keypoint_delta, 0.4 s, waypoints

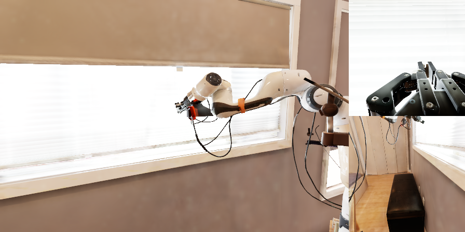R 30 140 1268, -41 49 77, -89 -1 -46, 12. Camera 693, 0 13 99, 100 1 0

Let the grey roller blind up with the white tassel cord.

R496477502495505495516505506
